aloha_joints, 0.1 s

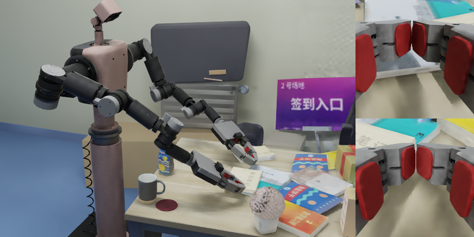R joints -21 94 87 11 -100 -24 91, 721 -131 54, 70 44 -56, 47 -88 -10, 12. L joints -115 -95 133 -53 8 14 -32, 726 120 57, 75 -46 -47, -47 -88 10, 12. Camera 993 -1679 931, -32 88 -34, 94 34 0
[-2.005, -1.655, 2.315, -0.918, 0.132, 0.247, -0.563, 0.11, -0.374, 1.645, 1.513, 0.194, -1.737, -0.412, 1.588, 0.11]

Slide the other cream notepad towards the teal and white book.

[-1.985, -1.548, 2.384, -1.129, 0.083, 0.382, -0.600, 0.11, -0.234, 1.604, 1.554, 0.413, -1.592, -0.425, 1.384, 0.11]
